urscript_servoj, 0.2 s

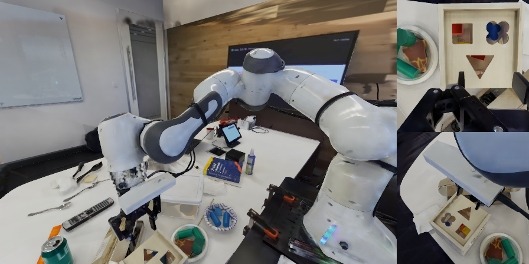R joints -19 68 68 -108 -59 114 74, 401 399 206, -24 0 -97, -1 100 0, 61. Camera 78 542 643, 62 -70 -35, -74 -67 3
servoj([-0.3257, 1.1835, 1.1907, -1.8934, -1.0329, 1.9829, 1.2845])
rq_move(76)

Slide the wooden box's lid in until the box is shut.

servoj([-0.3361, 1.1772, 1.2070, -1.8984, -1.0174, 1.9606, 1.2560])
rq_move(0)
